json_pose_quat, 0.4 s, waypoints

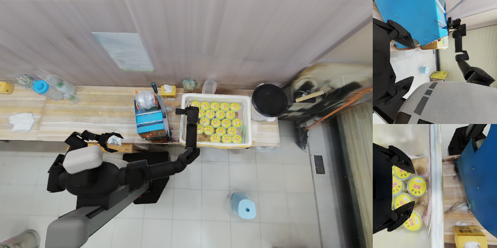R 420 -580 189, 1 0 -100, 99 -12 1, 92. L 205 -30 314, -34 -89 -31, -93 36 0, 92. Camera 90 -529 1456, 22 0 -98, -5 -100 -1
{"right": {"position": [0.420, -0.580, 0.189], "rotation": [0.003, 0.749, 0.663, 0.005], "gripper": 0.092}, "left": {"position": [0.205, -0.030, 0.314], "rotation": [0.485, 0.456, -0.668, 0.333], "gripper": 0.092}}

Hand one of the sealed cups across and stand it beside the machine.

{"right": {"position": [0.417, -0.567, 0.156], "rotation": [0.001, 0.748, 0.664, 0.004]}, "left": {"rotation": [0.486, 0.455, -0.668, 0.333]}}
